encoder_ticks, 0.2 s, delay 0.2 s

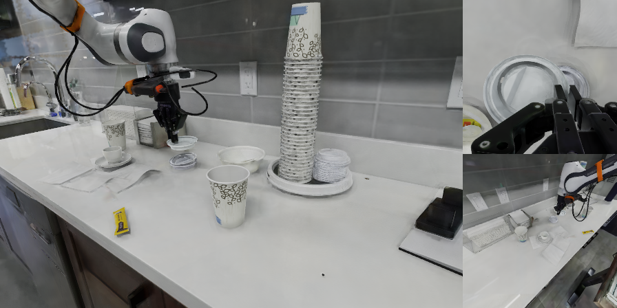R joints 1 22 5 -101 -4 126 8, 656 56 111, 2 1 -100, 1 100 1, 10. Camera 134 -579 341, 74 58 -34, 60 -80 -5
2055,2303,2102,901,2004,3479,2143,10

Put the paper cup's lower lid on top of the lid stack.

2115,2447,2097,1046,1963,3454,2215,0
